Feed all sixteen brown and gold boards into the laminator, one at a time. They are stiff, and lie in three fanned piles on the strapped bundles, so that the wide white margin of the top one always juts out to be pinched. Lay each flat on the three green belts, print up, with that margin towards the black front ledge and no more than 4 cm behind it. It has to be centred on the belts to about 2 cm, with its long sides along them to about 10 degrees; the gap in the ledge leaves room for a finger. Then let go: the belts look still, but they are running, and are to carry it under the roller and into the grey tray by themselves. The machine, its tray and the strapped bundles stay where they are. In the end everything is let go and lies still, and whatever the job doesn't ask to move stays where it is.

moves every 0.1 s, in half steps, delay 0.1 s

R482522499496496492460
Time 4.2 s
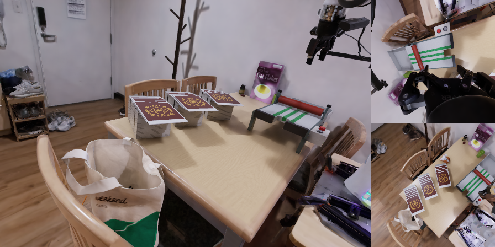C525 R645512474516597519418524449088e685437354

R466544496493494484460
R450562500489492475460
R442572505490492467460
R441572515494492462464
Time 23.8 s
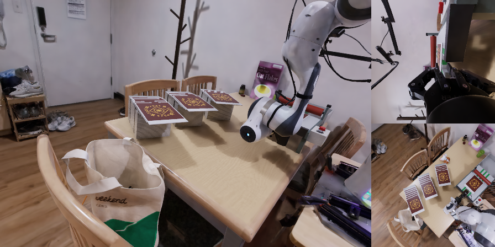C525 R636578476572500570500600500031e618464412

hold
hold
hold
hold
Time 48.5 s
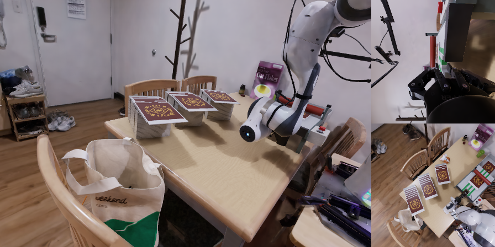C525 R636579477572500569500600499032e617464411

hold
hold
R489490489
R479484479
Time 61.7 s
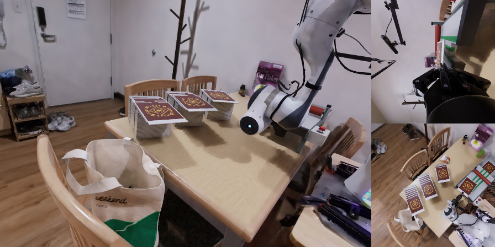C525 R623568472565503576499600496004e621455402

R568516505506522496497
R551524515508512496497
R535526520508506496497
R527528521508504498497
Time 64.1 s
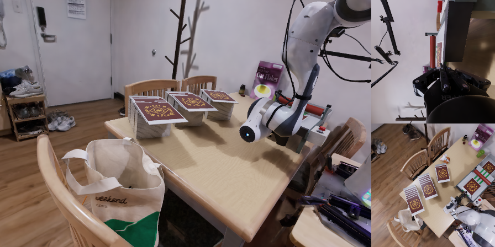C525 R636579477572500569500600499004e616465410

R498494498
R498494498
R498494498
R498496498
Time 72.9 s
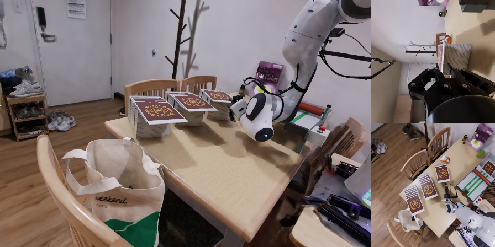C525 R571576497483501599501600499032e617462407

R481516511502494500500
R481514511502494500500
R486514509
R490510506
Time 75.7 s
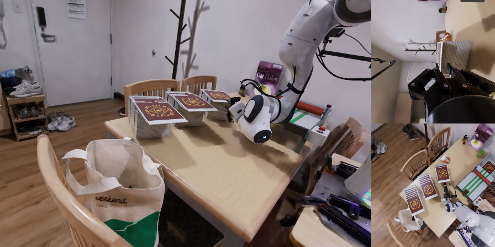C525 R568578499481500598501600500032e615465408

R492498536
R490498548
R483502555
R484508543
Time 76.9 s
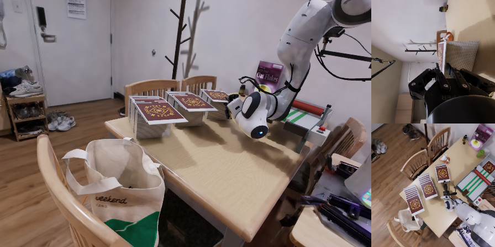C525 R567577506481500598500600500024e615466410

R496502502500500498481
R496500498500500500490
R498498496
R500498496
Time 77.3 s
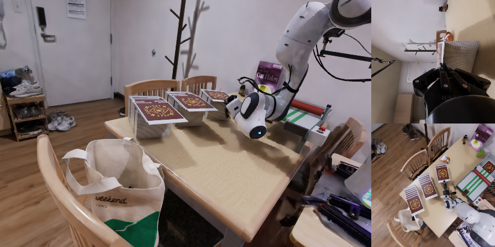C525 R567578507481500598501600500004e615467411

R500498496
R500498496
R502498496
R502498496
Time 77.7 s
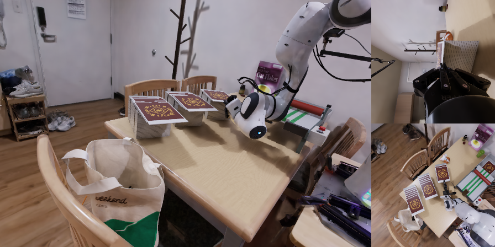C525 R566578507480500598501600500004e615467411

R502498498
R502496498
R502496498
R502486498
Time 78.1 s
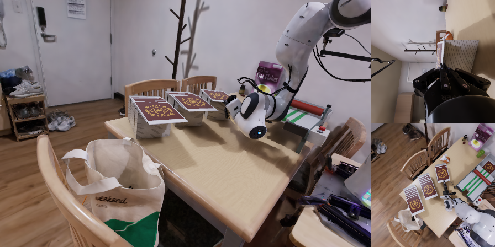C525 R566578507480500598501600500004e615467411

R504476498
R504462490
R509452482
R511458483
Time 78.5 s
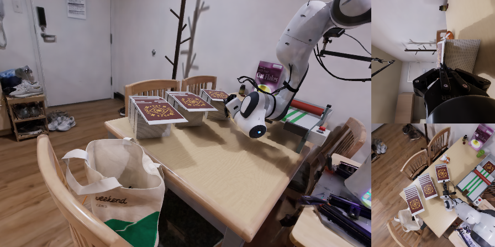C525 R565575506480499598500600501004e616466411

R513468487
R514480491
R514488493
R512492495
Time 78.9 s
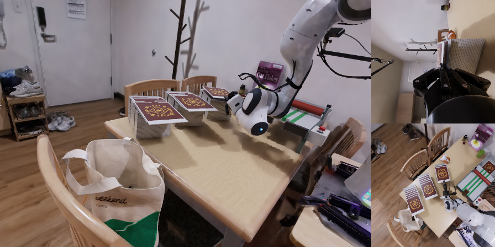C525 R566572505480499598500600501004e617463409

R512494497
R510492496
R508494498
R506494500
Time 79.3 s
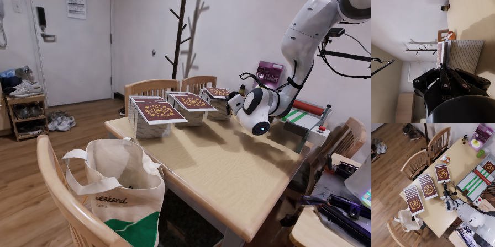C525 R567572504480500598500600500004e618462409

R504498500
hold
hold
hold
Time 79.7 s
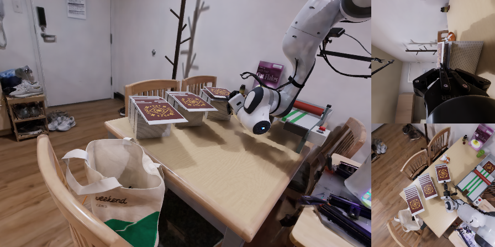C525 R567571504481500598500600500004e619461409

hold
hold
hold
R496502500
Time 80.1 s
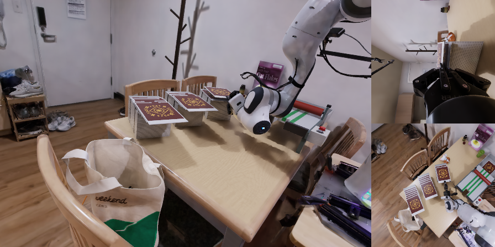C525 R568571504481500598501600500004e618461409

hold
hold
hold
hold
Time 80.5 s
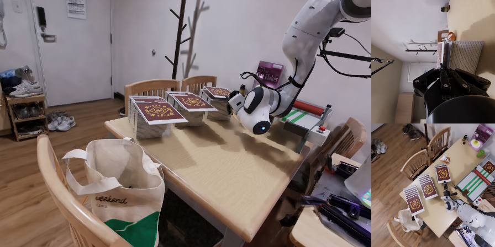C525 R567571504481500598501600500004e618461408

hold
R525494489500512500497
R549486474500522502497
R568478459502530502497
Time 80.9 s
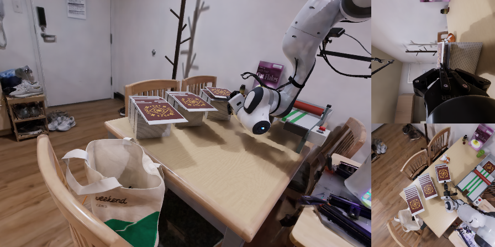C525 R569572504484501599500600499004e618461408

R577468448504534502497
R583464440506536500497
R585462438504536498497
R587462440504536498497
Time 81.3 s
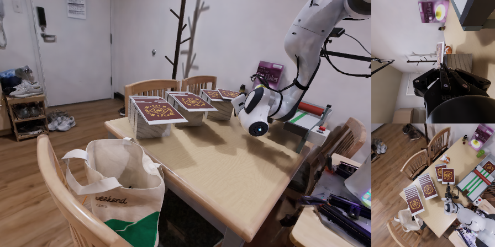C525 R580571498503501600499600499004e618460405

R587462442504536498497
R587462442504536498497
R587462442504534496497
R587464444504534496497
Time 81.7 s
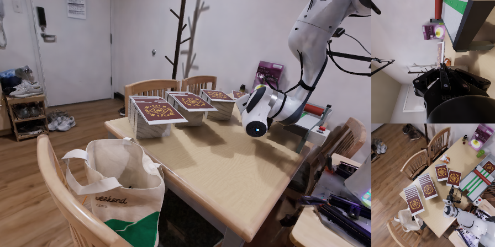C525 R595568489525501597498600499004e619457402

R587466444504536496497
R587468446504536496497
R587468446502536496497
R587472448502536496497
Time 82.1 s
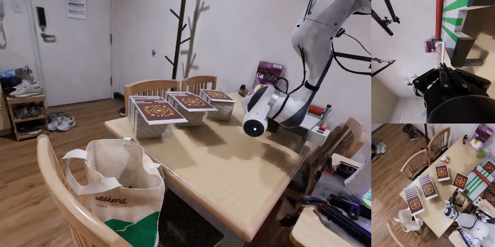C525 R608567481544501590499600499004e620455400

R589476450502538494497
R588484454502538494497
R590492460502538494497
R587508474502534496497
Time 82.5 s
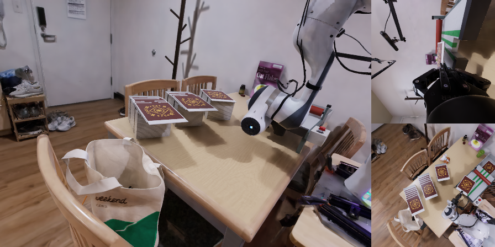C525 R620567475559502580499600499004e620455400

R581522490502530496497
R562522501502522496497
R547528512504514498497
R531530520506506498497
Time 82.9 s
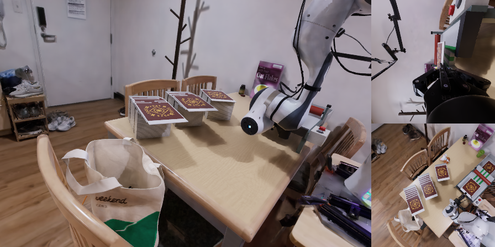C525 R632570472571502571501600497004e620457403

R521532521506504500497
R515532523
R507526522
R503524522
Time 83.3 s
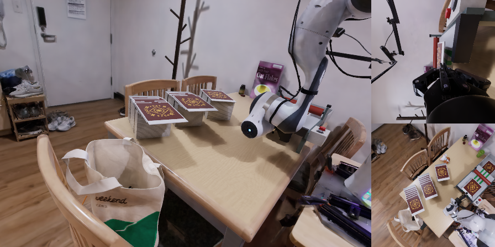C525 R635573473572500569501600498004e618460405

R501522522
R501522522
R501522524
R501524524
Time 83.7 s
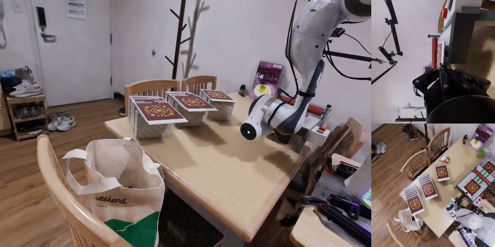C525 R636576474573500568501600498004e617462407

R499520524
R499516522
R497510520
R497508518
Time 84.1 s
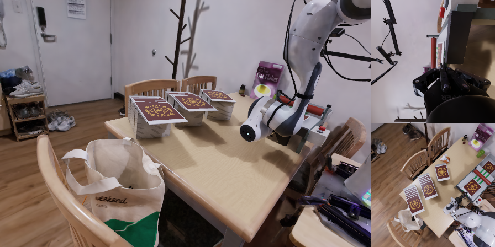C525 R636578475573500568501600498004e616463408

R495506518502494502497
R497506518502494502497
R497504514
R500504508
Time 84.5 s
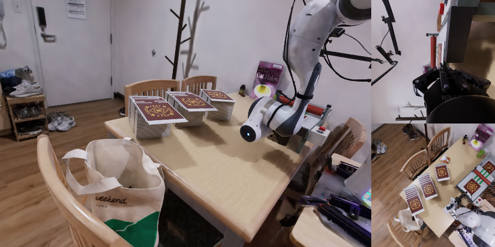C525 R636578476572500570501600499004e616464408

R498502502
R496502498
R496500496
R496500498
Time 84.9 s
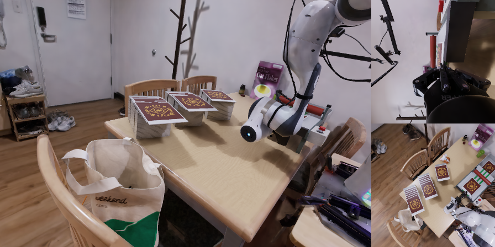C525 R636579477571500570500600499004e616464409

hold
hold
hold
hold
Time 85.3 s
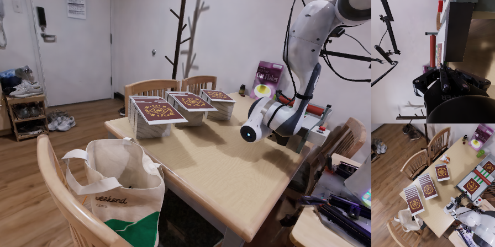C525 R636579477571501570500600499004e616464409

hold
hold
hold
hold
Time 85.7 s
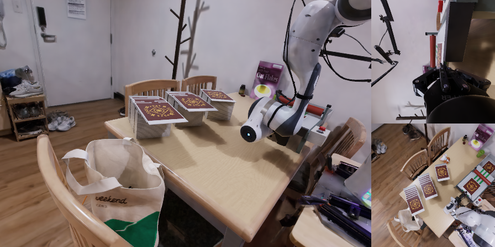C525 R636579477571501570500600499004e616464409

R500498500502500498527
R500498500502500498527
R500498500502500498525
R500498498500500498516
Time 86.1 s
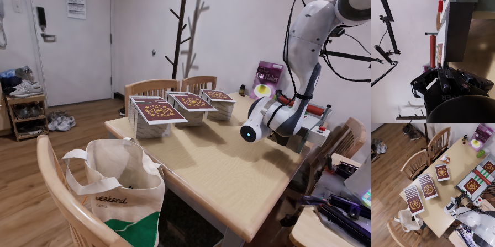C525 R636579477571501570500600499019e616464409

R500498498500500498508
hold
hold
hold
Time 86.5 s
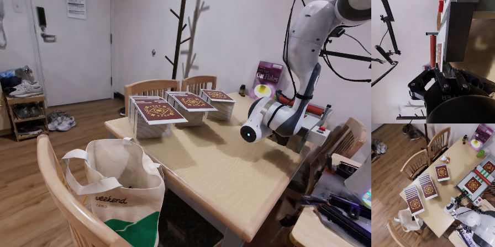C525 R636579477571500570501600499031e616464409

hold
hold
hold
hold
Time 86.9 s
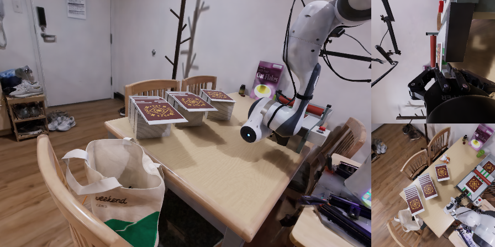C525 R636579477571500570501600499031e616464409

hold
hold
hold
hold
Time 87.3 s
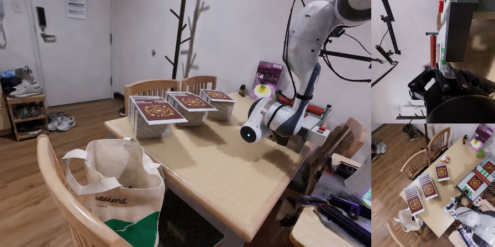C525 R636579477571500570501600499031e616464409

hold
hold
hold
hold
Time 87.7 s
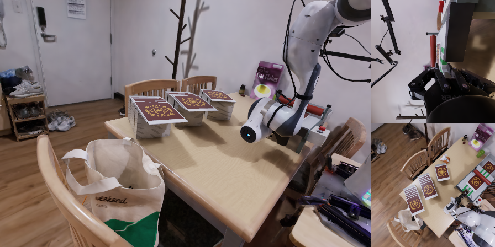C525 R635579477571500570501600499031e616464409

hold
hold
hold
hold
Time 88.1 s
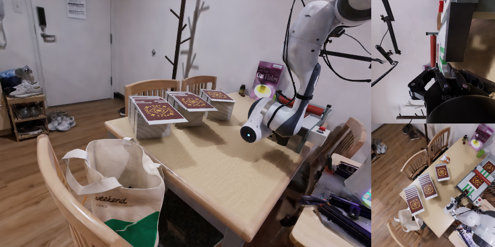C525 R635579477571500570501600499031e616464409

R491494490
R481486479
R466468462
R456452450
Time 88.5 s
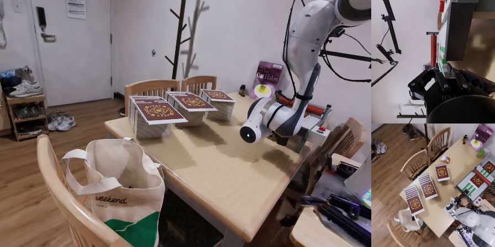C525 R633578475571499571502600500031e616464408

R444442453500492502500
R436440465498482504500
R433450487496470504500
R436460505496462502500
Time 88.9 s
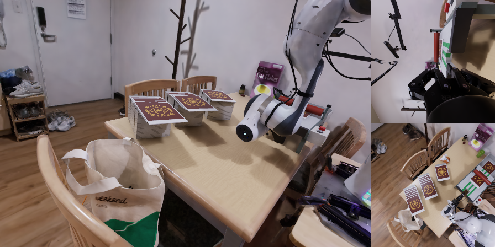C525 R622571470566499575502600500031e616460403

R435472525496454502500
R434486537496450502500
R434498543494450502500
R436504545494450502500
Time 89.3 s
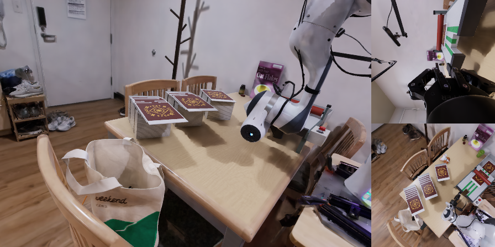C525 R610567475547498588503600501031e618457400

R438510547494452504500
R440512549494454504500
R440514549494456506500
R442518549494456506500
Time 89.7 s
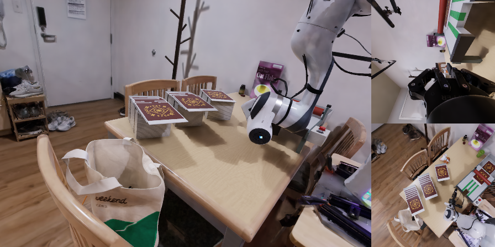C525 R600568482527497596504600502031e618457400

R442522549494458506500
R443526551492458506500
R443530551492460506500
R443534551492462506500
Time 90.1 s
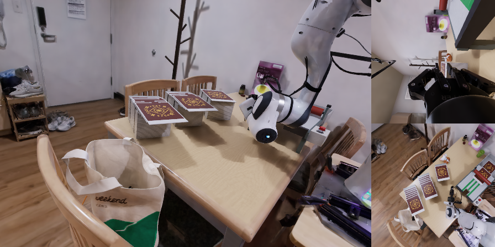C525 R587569490503497600503600503031e619457402

R441538551494466506500
R439542551494468506500
R456540538494478504500
R460540534492482504500
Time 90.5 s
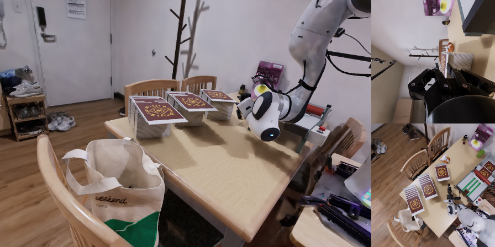C525 R579570496488497599503600503031e619459405

R462540530492484504500
R462536530492484504500
R473534529492488504500
R479534525492492504500
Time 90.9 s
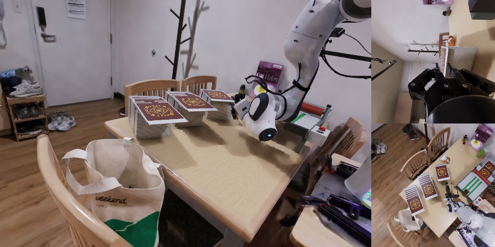C525 R572573500480497598503600504031e617462407

R483534521492496504500
R485532517492496504500
R485532515492496504500
R485530515492496504500
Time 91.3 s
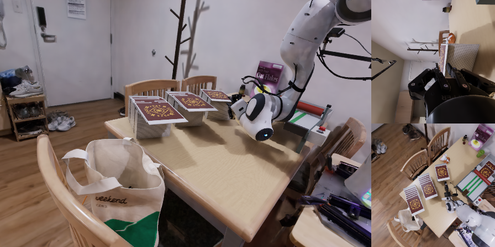C525 R569574502479496598502600504031e615464408

R485530515492498502500
R489528513490498502500
R494526510490498502500
R500524508492498502500
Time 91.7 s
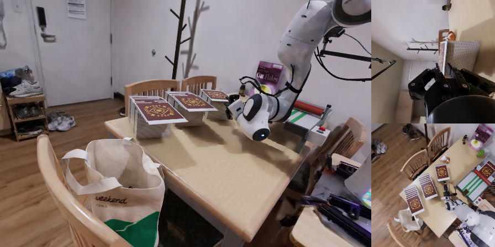C525 R567575504479497598501600504031e615466409

R504522506492498502500
R504522504492498500500
R506522504492498500500
R504516504494498502500
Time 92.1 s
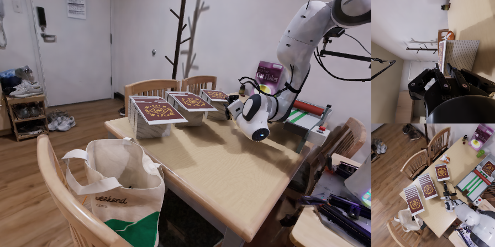C525 R567577504479498598502600502031e614466409

R504510504
R502506504
hold
hold
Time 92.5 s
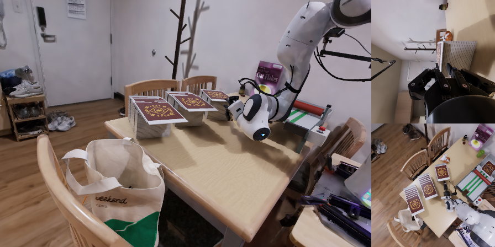C525 R567578505478500598501600500031e615466410

hold
hold
hold
hold
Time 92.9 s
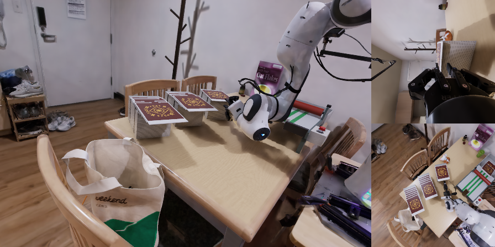C525 R567578505478500598500600500031e615467410

hold
hold
hold
hold
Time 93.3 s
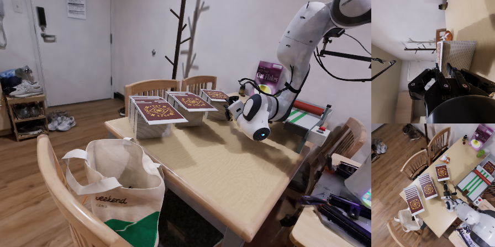C525 R567578505478500598500600500031e615467410

hold
R493498516
R488498535
R486500545
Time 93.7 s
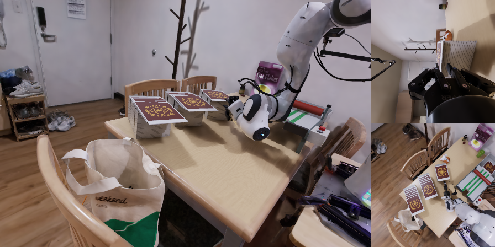C525 R567578505478500597500600500031e615467410

R488502549
R494504536
R497506522
R500506510
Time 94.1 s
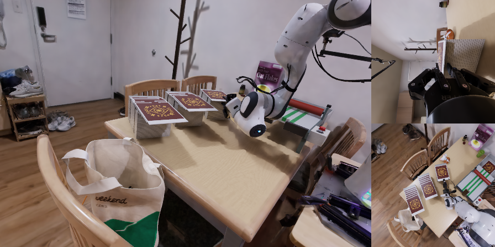C525 R565578512478499597499600501031e615468412

R500504504
hold
hold
R500502502498500496469
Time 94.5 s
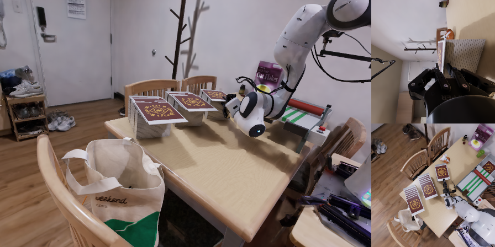C525 R565578512478499597499600501031e614469412

R500500502500500496469
R500500502500500498472
R500500500500500498482
R500500498500500500491
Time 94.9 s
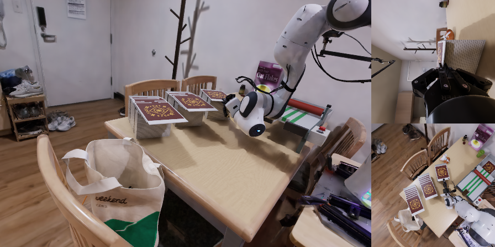C525 R565578512477500597501600500004e615469413

hold
hold
hold
hold
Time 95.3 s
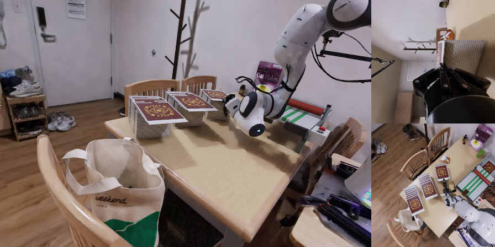C525 R565578512478500597501600500004e615469413

hold
hold
hold
hold
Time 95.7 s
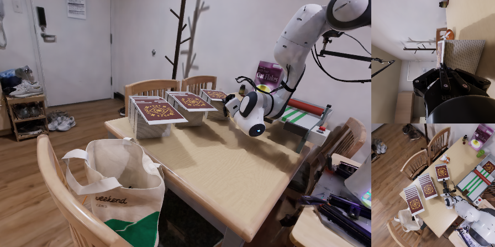C525 R565578512478500597501600500004e615469413

hold
R500488500
R500478500
R502464492
